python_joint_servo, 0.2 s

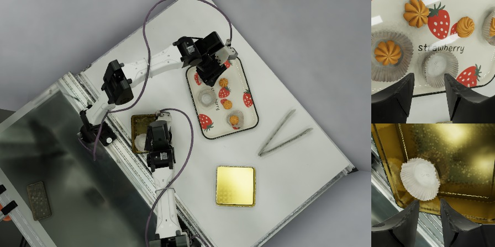R joints 60 108 81 -39 -17 20, 152 84 88, -7 48 -87, 67 -62 -40, 28. L joints -12 136 126 -54 21 -8, 510 131 101, 33 -44 -84, -22 -90 38, 36. Camera 268 -4 957, 5 7 -100, 78 -63 0
right.servo_j([1.045, 1.884, 1.407, -0.673, -0.304, 0.349])
right.gripper.move(0.028)
left.servo_j([-0.207, 2.375, 2.203, -0.938, 0.358, -0.139])
left.gripper.move(0.036)

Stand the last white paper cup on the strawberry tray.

right.servo_j([1.051, 1.873, 1.411, -0.665, -0.314, 0.358])
right.gripper.move(0.027)
left.servo_j([-0.248, 2.442, 2.285, -0.920, 0.283, -0.002])
left.gripper.move(0.044)
